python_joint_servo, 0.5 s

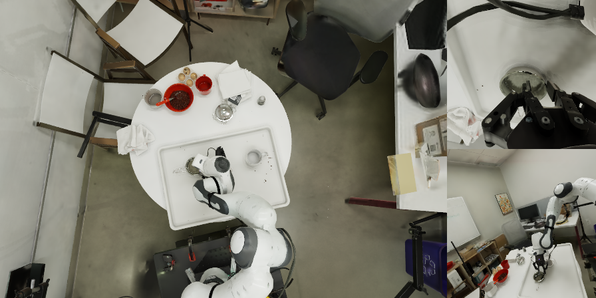R joints -56 56 39 -121 -33 159 -93, 546 -41 36, 8 35 -93, -99 -8 -12, 37. Camera 419 -137 1506, 14 -4 -99, -23 -97 0
arm.servo_j([-0.983, 0.970, 0.688, -2.105, -0.581, 2.781, -1.627])
arm.gripper.move(0.037)

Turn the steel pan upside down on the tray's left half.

arm.servo_j([-0.365, 0.657, 0.326, -2.130, -0.813, 2.723, -0.993])
arm.gripper.move(0.060)
